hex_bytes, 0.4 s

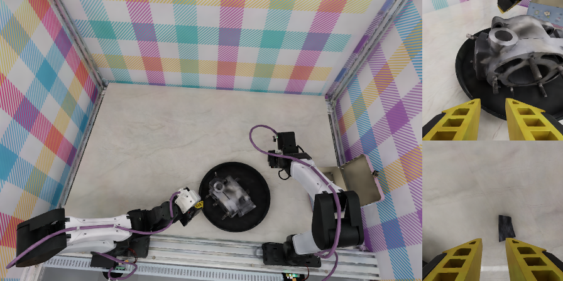R 280 934 432, 5 88 47, 100 -4 -4, 23. L -36 903 251, 71 46 54, 61 0 -79, 25. Camera 1000, 1 88 48, 100 -1 0

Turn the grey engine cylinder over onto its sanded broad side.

75D89285A7D57BA859C0C81B7F87FC80A81E7F1BE9
